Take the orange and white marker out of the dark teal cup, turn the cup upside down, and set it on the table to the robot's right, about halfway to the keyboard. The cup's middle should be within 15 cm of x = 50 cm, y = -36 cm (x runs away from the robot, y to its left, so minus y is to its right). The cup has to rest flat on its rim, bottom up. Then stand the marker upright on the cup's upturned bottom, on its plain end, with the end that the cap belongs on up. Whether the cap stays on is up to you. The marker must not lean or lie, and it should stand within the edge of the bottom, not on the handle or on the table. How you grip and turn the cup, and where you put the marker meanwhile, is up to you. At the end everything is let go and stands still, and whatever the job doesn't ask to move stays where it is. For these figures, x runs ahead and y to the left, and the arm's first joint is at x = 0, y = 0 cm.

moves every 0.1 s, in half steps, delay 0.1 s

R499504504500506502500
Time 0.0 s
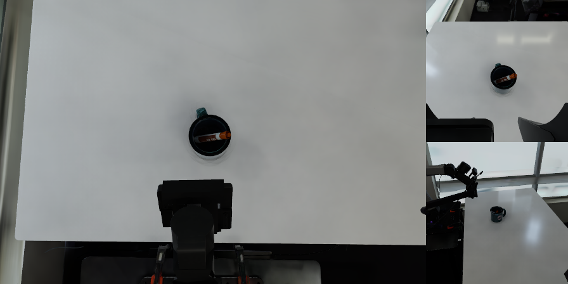C580 R492670255498567574600501502073

R500506510498512502500
R500518520497526505495
R497528531493536507495
R492542544490552512493
R493552552489564516500
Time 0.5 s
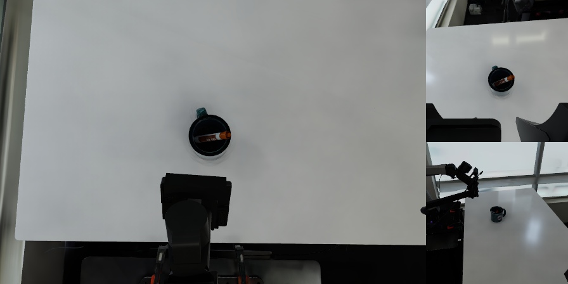C580 R492671258505567574599504490066

R496554558491574518491
R498554559493582517500
R498554559493584517492
R496556558493586517500
R496556560493586517491
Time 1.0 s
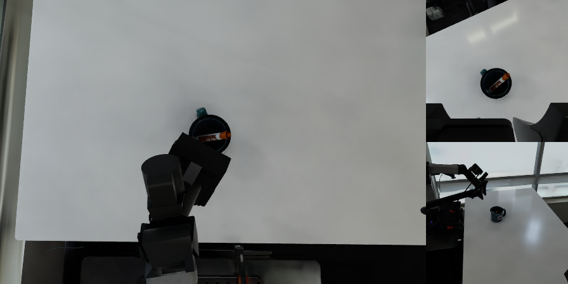C580 R489680269528574562585511449053

R492556560495586517495
R491554563499584516491
R489554563501582516500
R488552557502574514493
R487550553502568512500
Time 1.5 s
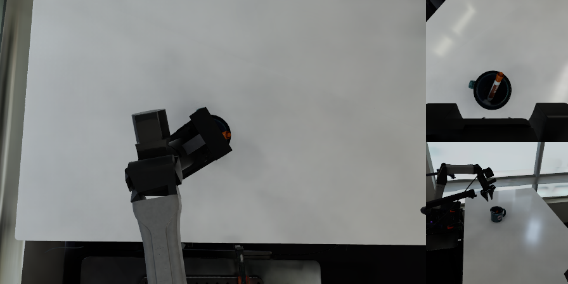C580 R488689280546581536548512413039

R485546543502558510500
R485542539502548510500
R487538529501536506500
R489536520501528504500
R492534510498518502500
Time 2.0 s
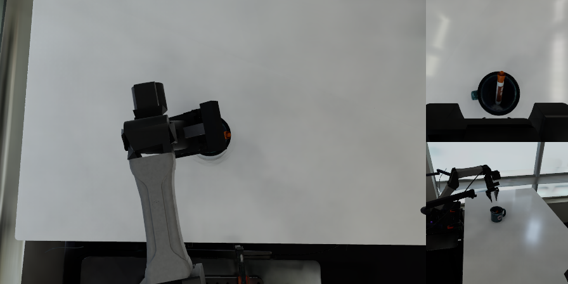C580 R487692288550584522517516403036

R492532503494510501500
R493532497492504499500
R493532497492502499500
R493534495491500497500
R493534495489500498500
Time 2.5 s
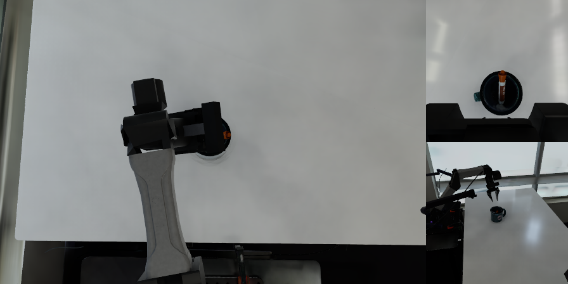C580 R486692289550584521511518402036

R495532493491500497500
R495524495494500499500
R497508496
R499506496
R499506496
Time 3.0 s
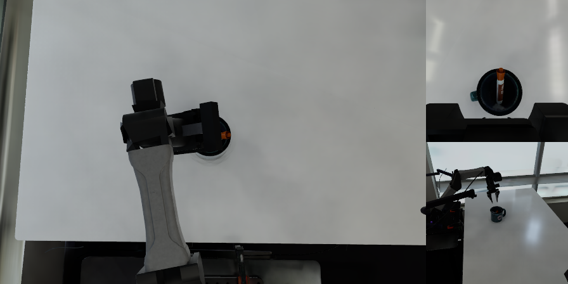C580 R486696289550584518510515402036

R499506496
hold
hold
hold
hold
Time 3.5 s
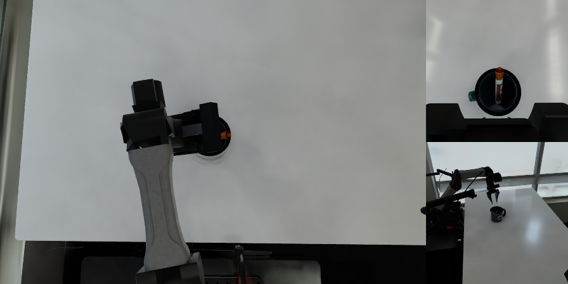C580 R486697289550585517511514402036

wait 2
R513504502
R523512502
R543520501
R557518498502498500500
R560502495
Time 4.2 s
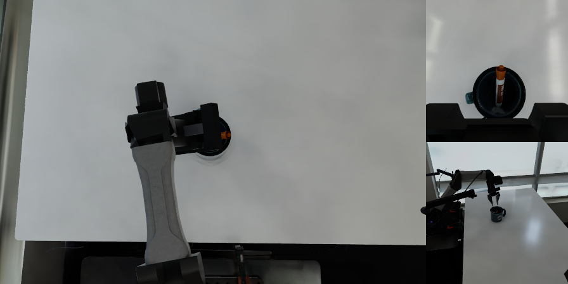C580 R487703290550585518511515402036

R557500492
R543502490
R528500489
R525500490
R525500490
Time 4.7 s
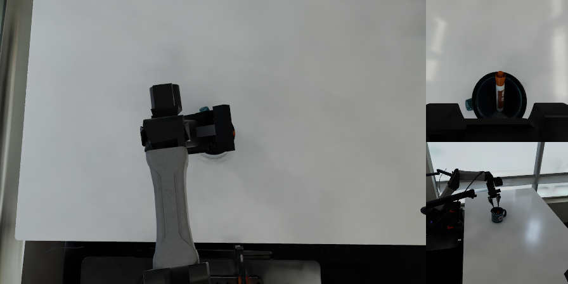C580 R492703291550584521512517402036

R523500490
R525500490
R523500490
R521498492
R504488499
R494488501
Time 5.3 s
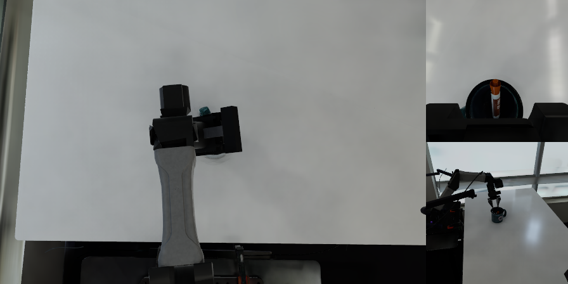C580 R496705289550585517510514402036

R492488501
R492488501
R492488503
R492488501
R494488503
R496488503
R501488504
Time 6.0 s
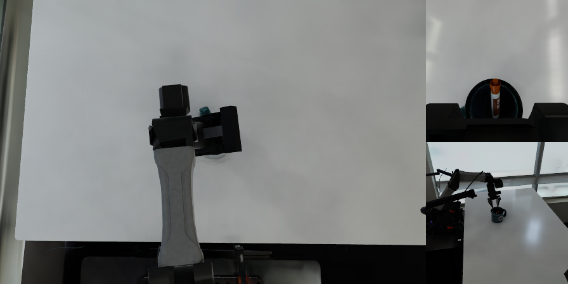C580 R495705289550585517511514402036

R501488504
R501490504
R501492504
R501494504
R501496504
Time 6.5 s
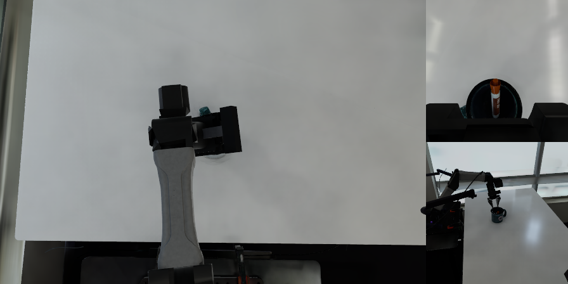C580 R495704289550585518511514402036

R501498504
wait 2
R507506503
R515512505
R521520506
R527528503
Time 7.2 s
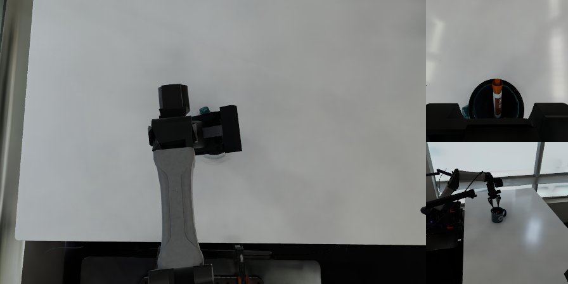C580 R495703290550584520511516402036

R528538497
R527548489492500499500
R522552486490500500500
R518552485490500500500
R516550485492500499500
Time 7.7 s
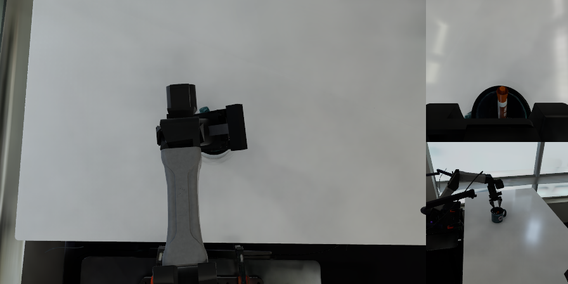C580 R499706293550583522511519403036

R516552485490500500500
R513544483490500500500
R512536486490500502500
R511536482490500500500
R509536482490500500500
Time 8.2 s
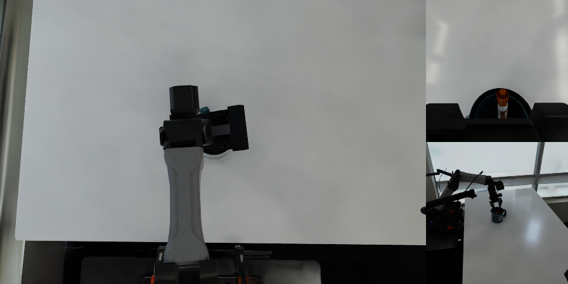C580 R500708293551583523511520403036

R509536482490500502500
R507534484490500502500
R508528486492500501500
R503520493
R499516494
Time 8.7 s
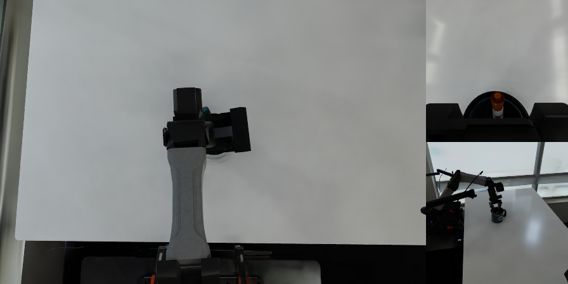C580 R501711292551584520511517402036

R497512496
R497510496
R497510496
R497510496
R497510496
R497510496
R497510496
R504516499
R513522502
R510520500
R508516497
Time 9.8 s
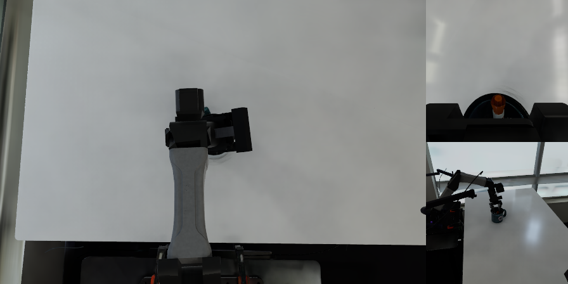C580 R502712292550584521511518402036

R506514497
R506514497
R506514497
R506514497
R506512497
R506512497
R506512497
R506512497
R504512497
R502510498
R500508498
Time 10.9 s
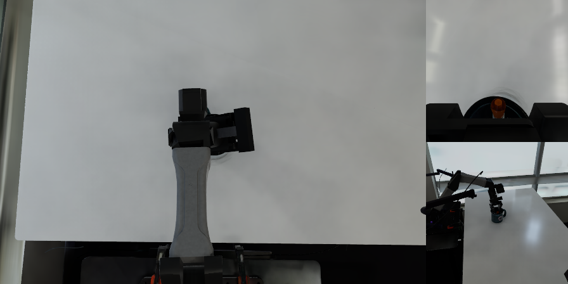C580 R502713292550584521511517402036

R500508498
R500508498498500498473
R500508498498500498473
R500502500500500498487
R500496502500500498495
R500496502500500498495
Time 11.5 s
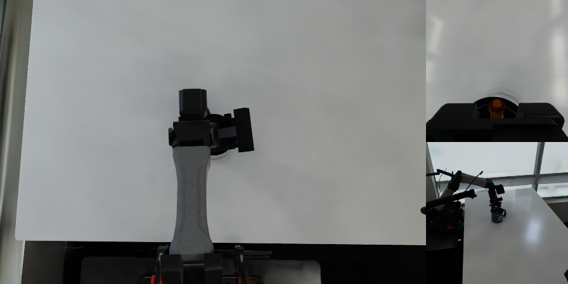C580 R502715292550585519511516402015

R500496502500500498495
R500484502501500492505
R502474502500500486500
R509448505504496477500
R510424510509490470500
R515396518518472475500
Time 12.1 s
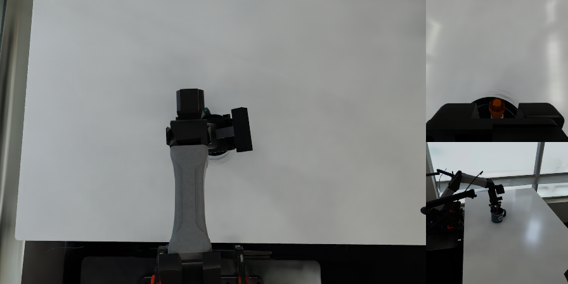C580 R504714290555582516513511401015

R516372524525454481500
R520346519530436489500
R522324510531426492500
R497340507529420491500
R465372506524416486500
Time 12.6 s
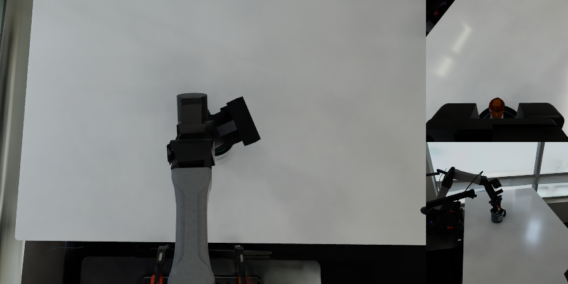C580 R508699295553572544543522412015

R414418507521412480500
R376446512520410476500
R353460510522410476500
R350458510526412475500
R345466509528414477500
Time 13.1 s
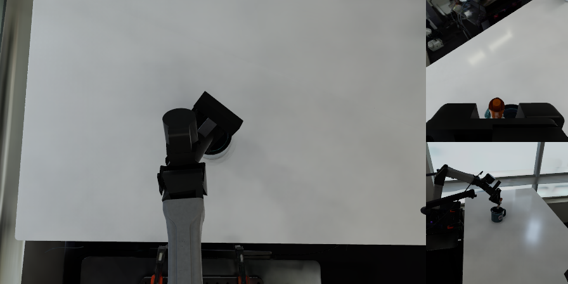C580 R495694300533558574582522447015

R333478509528412477500
R326492506529412479500
R324504507529412479500
R334524505525418479500
R343544499519424478500
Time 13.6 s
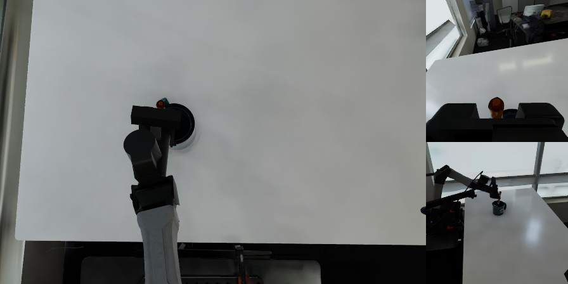C580 R466696305498539592599512497015

R373548494515436481500
R393538494514446485500
R427538491509462492500
R449556485501472496500
R462566478493480497500
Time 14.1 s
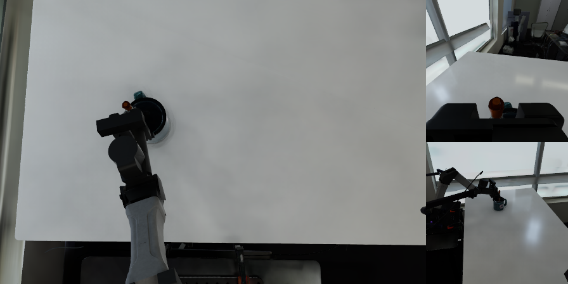C580 R449703309475528593597500526015

R469574473489484496500
R472580468485486497500
R474588466483486495500
R475586464479486496500
R477586461479488494500
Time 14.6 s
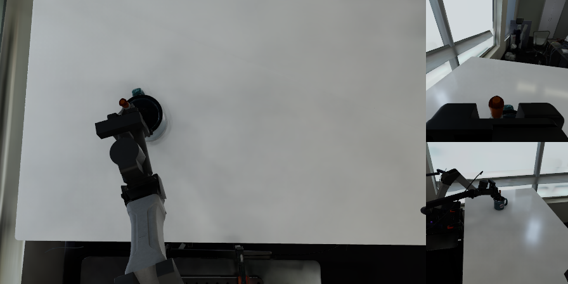C580 R447703311473522594596500528015

R477586461477488494500
R477586461477488494500
R477586461477488494500
R477586461477488494500
R477586461477488494500
R477586461477488494500
R479578463483488495500
R482572465487490496500
R488558468496492501500
R493542473505494503500
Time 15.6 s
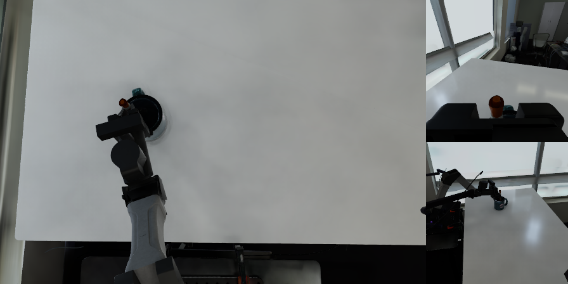C580 R448703311472519594596499528015

R496530476509496503500
R499518482509498503500
R500514486507498503500
R500510488504498501500
R498510490
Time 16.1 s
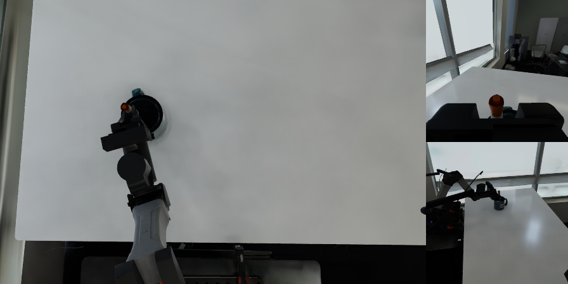C580 R448703310472507596596499528015

R498510490
R498510490
R498510490
R496510491
R498510490
R499510492
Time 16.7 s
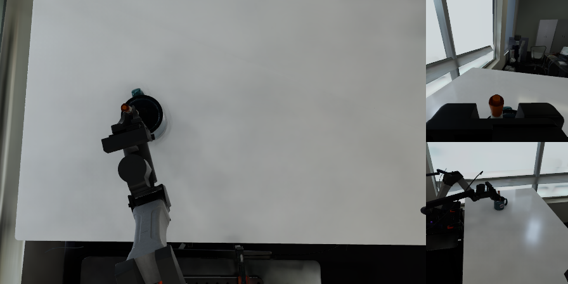C580 R448703309472506596596499528015

R499510492
R499508494
R499508494
R501496494
R505482495494500499500
R509454496489500498500
R512424498487500496500
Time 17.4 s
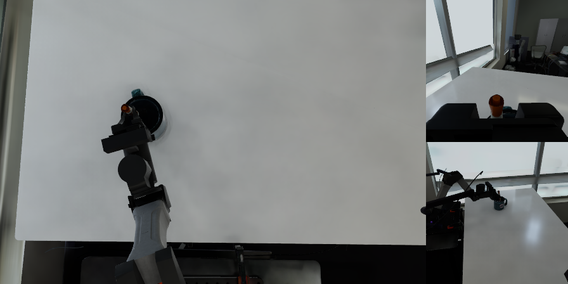C580 R448703309472509596596499528015

R511388504492500499500
R512352512498500502500
R514320522507500505500
R513288530516500507500
R535288536526506510500
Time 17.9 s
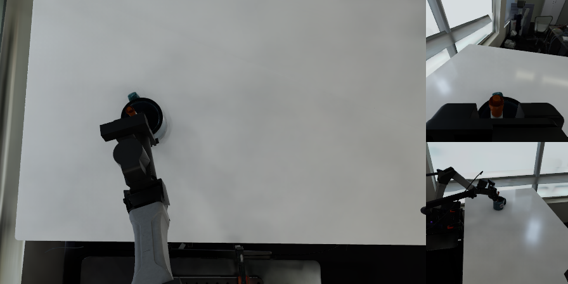C580 R453703304475537589596499528015

R559306534532510511500
R591348531530518509500
R610384527526522508500
R616408524523522506500
R624424523525526504500
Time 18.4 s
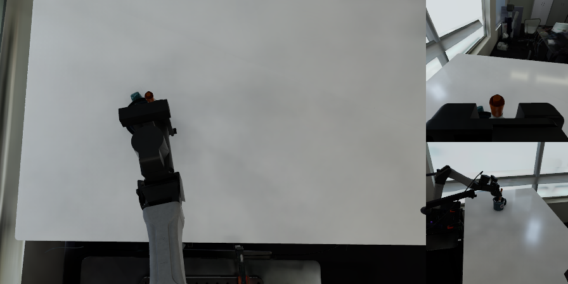C580 R467691309482534592598501519015

R627458520523528502500
R625492519520528500500
R613524517516524499500
R602558516508522499500
R581572512504518497500
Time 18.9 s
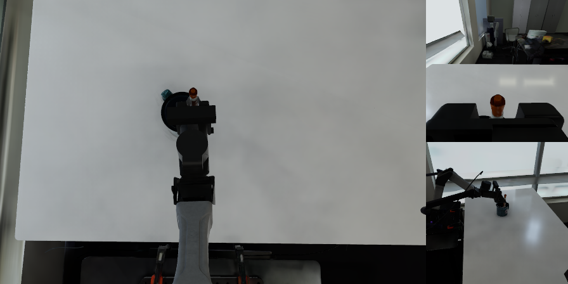C580 R490695312496526597600502503015

R563562511506516497500
R537534512508510499500
R525552502500508498500
R520562497494506499500
R517572491490506500500
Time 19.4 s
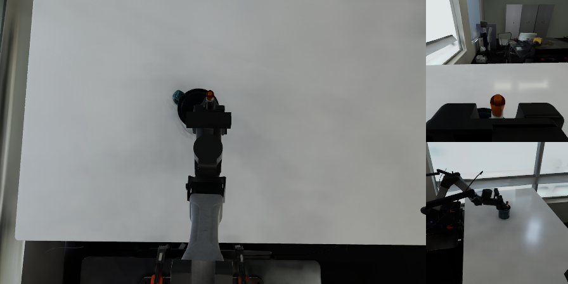C580 R498703315501518598600501498015

R516578487486506500500
R516584485484506501500
R515584483482506499500
R515584481480506500500
R515582479478506500500
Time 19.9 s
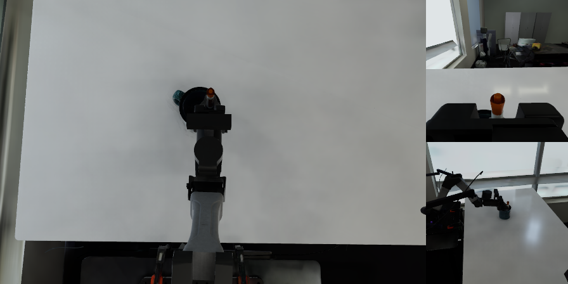C580 R498703317502513599600501498015

R515582479478506500500
R515582479478506500500
R515582479478506500500
R515582479478506500500
R515582479478506500500
R506530489486502500500
R496478499496500501500
R494446499494500501500
R491420497492502501500
R492388499494504501500
R489358506500504500500
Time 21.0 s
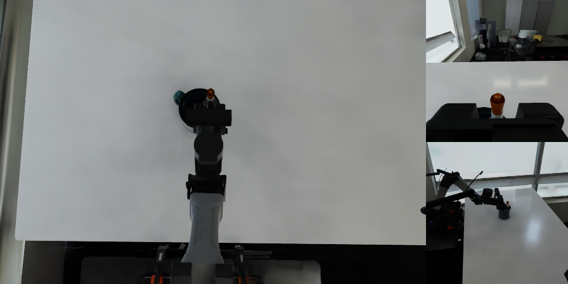C580 R499703314502525597600500498015

R484336513508502501500
R481314522520502500500
R484306527529502501500
R488310526533502500500
R492336524533502500500
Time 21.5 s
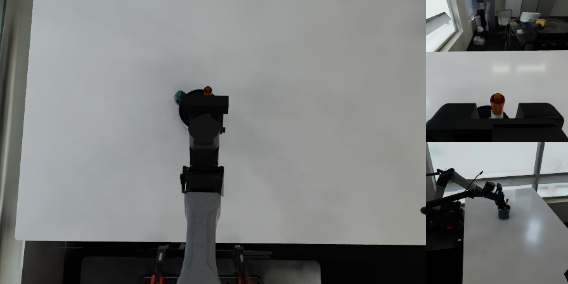C580 R497697312503539592600500497015

R493360519531502501500
R491374518529502501500
R491376516529502501500
R491376516529502501500
R491376516529500501500
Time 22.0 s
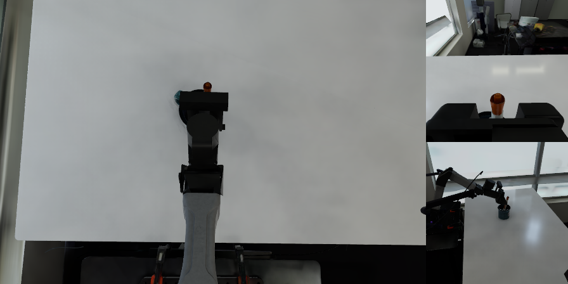C580 R497693313504538593600499497015

R495384515527500501500
R498410511521500502500
R499452504511500502500
R498496502
R500518500
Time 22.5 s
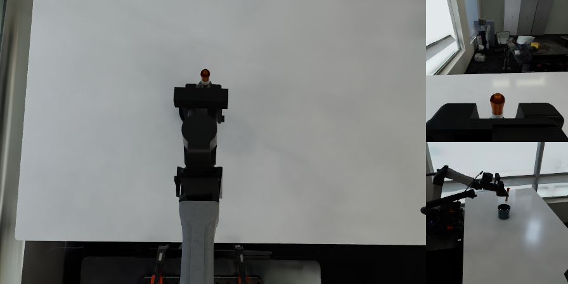C580 R496676315503525597600500496015

R500520500
R500520500
R500520500
R500520500
R500520500
R500520500
R500518500
R500518500
R500516500
R500514500
R500510498
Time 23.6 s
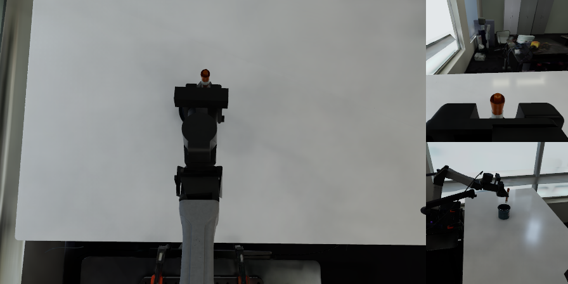C580 R496677315503526597600500496015

R500506498
R500504498
R500504498
R487506496500498500500
R473506495502496500500
R437508491504488499500
R408506488506480501500
